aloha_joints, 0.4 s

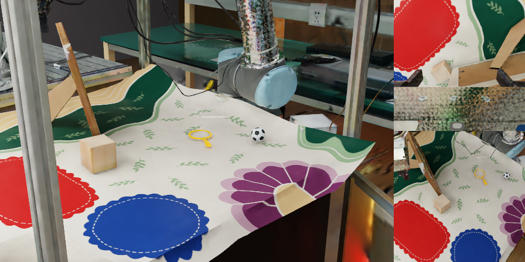R joints -16 -77 65 -76 -92 25, 569 -55 274, -5 -3 -100, -65 -76 6, 108. Camera 1105 955 477, -66 -67 -35, -71 70 0
[-0.277, -1.350, 1.132, -1.320, -1.610, 0.444, 1.00]

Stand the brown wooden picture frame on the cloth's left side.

[-0.375, -1.365, 1.125, -1.229, -1.597, 0.855, 1.00]
